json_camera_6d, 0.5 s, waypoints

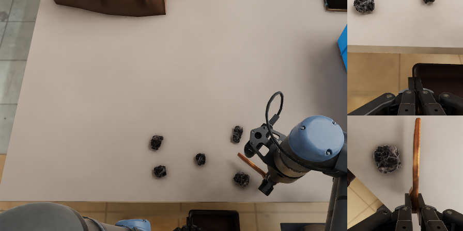R 244 160 813, 1 41 91, 66 -69 30, 9. L 42 279 832, 6 -36 93, 100 -2 -7, 3. Camera 854, 0 -40 -92
{"right": {"position": [0.244, 0.160, 0.813], "rotation": [-0.754, -0.598, 0.272, 0.657, -0.691, 0.301], "gripper": 0.009}, "left": {"position": [0.042, 0.279, 0.832], "rotation": [-0.042, -0.933, -0.359, 0.997, -0.018, -0.069], "gripper": 0.003}}

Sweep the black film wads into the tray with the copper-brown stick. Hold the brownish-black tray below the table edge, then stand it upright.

{"right": {"position": [0.231, 0.185, 0.828], "rotation": [-0.760, -0.594, 0.263, 0.650, -0.695, 0.308], "gripper": 0.000}, "left": {"position": [0.041, 0.267, 0.838], "rotation": [-0.049, -0.932, -0.359, 0.998, -0.027, -0.065], "gripper": 0.000}}
